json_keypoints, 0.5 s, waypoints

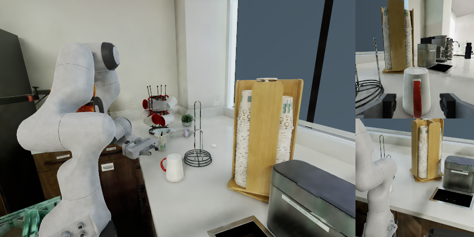R 347 182 114, 41 -90 -15, -91 -42 -1, 51. Camera -14 -582 506, 55 80 -26, 82 -58 -4
{"arm": {"points": [297.1, 289.9, 132.7, 379.1, 197.1, 114.4, 314.2, 167.3, 114.1]}}

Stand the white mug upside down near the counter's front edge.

{"done": true}
